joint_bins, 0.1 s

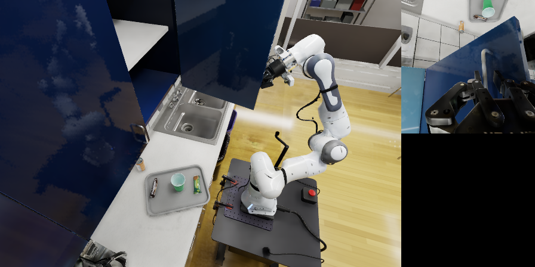R joints 24 -78 -38 -105 -10 82 -43, 174 -273 677, 70 41 -59, -51 86 0, 29. Camera 163 588 1287, 20 -61 -76, -95 -30 0

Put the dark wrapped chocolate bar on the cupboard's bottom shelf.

128 128 128 129 128 127 128 83
